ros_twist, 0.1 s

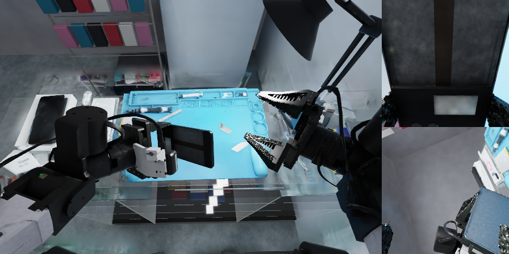R 256 -129 233, 58 80 -14, -37 10 -92, 94. L 262 48 135, 50 -70 -51, -74 -3 -68, 74. Camera 53 -8 572, 49 0 -87, -2 -100 -1

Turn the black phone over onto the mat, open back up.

right_twist: {linear: {x: -0.045, y: -0.161, z: 0.041}, angular: {x: -0.27, y: -0.53, z: -0.87}}
right_gripper: {position: 0.094}
left_twist: {linear: {x: 0.006, y: -0.019, z: -0.077}, angular: {x: 0.65, y: 0.79, z: 0.31}}
left_gripper: {position: 0.060}
